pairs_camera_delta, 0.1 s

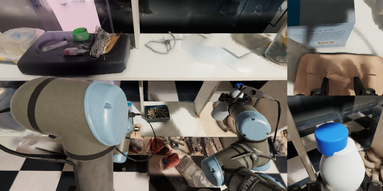R 441 13 639, 43 -26 86, 86 40 -31, 57. L -93 231 877, 0 29 96, 100 0 0, 42. Camera 868, 0 -60 -80

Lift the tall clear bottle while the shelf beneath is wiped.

R: position x=+0 y=+0 z=+0 rotation rx=+0.1 ry=+0.0 rz=+0.0 grip=-40 | L: position x=+38 y=+3 z=-5 grip=-41
